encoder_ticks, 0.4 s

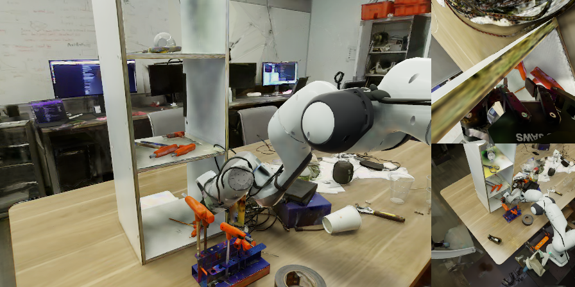R joints -12 72 6 -62 -125 179 57, 827 -36 66, 73 -9 -67, -52 56 -64, 37. Camera 80 428 596, 78 -56 -29, -58 -81 -1
1910,2871,2122,1345,629,4086,2693,37

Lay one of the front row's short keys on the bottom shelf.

1852,2770,2214,1197,417,4002,2853,38
